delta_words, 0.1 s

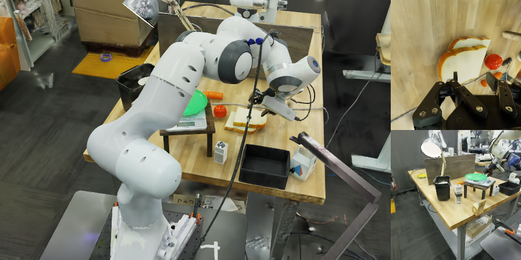R 247 932 1184, -44 84 33, -85 -50 14, 63. Camera 1017, 0 66 75, 100 0 0

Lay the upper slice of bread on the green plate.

R right 32 down 9 away 2 tipnear 1 ccw 1 open 13
